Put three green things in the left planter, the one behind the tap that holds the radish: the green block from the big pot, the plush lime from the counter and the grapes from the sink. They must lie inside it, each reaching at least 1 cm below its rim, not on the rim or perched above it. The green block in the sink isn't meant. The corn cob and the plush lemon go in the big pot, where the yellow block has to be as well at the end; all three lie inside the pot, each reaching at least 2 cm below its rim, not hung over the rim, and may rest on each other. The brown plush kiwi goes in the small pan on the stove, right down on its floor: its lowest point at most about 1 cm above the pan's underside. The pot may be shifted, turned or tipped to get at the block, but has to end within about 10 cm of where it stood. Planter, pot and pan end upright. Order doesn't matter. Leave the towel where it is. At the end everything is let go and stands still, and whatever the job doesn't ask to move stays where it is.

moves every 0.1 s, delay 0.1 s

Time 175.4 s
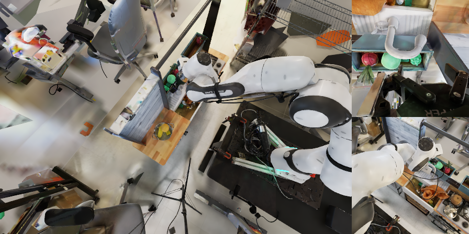C574 R498700366459590513458494409089e611592300

R508497489
R509501490
R508506491
R506508494
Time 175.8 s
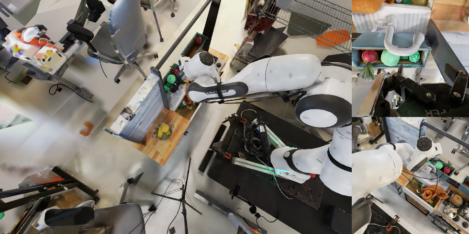C574 R499697364457590513458493409089e613589299

R502507497
R500504500
R498501502
R497500503
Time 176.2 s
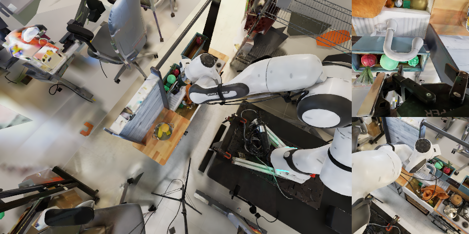C574 R500699363458590512459494409089e613589299

R497500503
R497500502
R497500502
R497500502
R497500502
R497500502
R498501501
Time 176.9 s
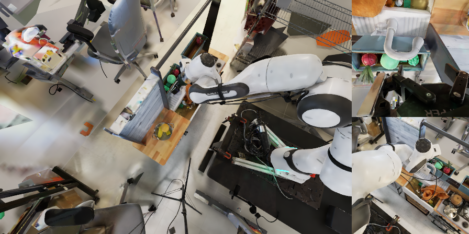C574 R500699364458590513459494409089e613589299

R498502500
R499503500
R499503500
R499502500
hold
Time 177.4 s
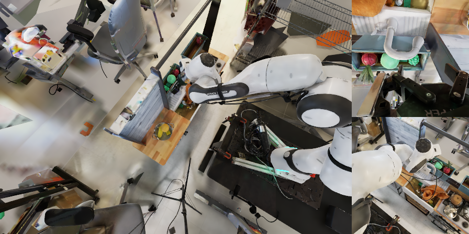C574 R500699364458590513459494409089e613589299

hold
hold
hold
hold
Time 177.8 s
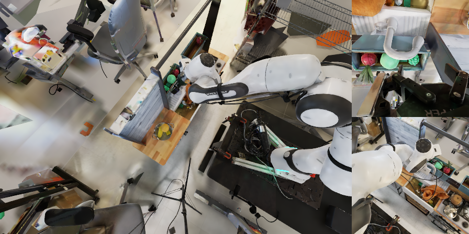C574 R499699364458590513459494409089e613589300

hold
hold
hold
hold
